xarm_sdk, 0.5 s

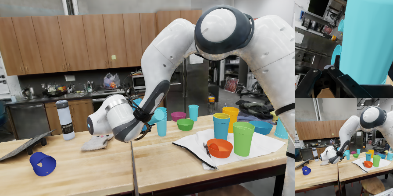R 522 258 194, 50 -83 -24, -44 -1 -90, 71. Camera -199 452 489, 94 -23 -24, -26 -96 -8
arm.set_servo_cartesian([521.7, 257.6, 193.8, -104.8, -22.1, -143.4])
arm.set_gripper_position(689)

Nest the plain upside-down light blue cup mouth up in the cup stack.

arm.set_servo_cartesian([555.2, 227.3, 243.0, -94.8, 3.1, -143.7])
arm.set_gripper_position(302)
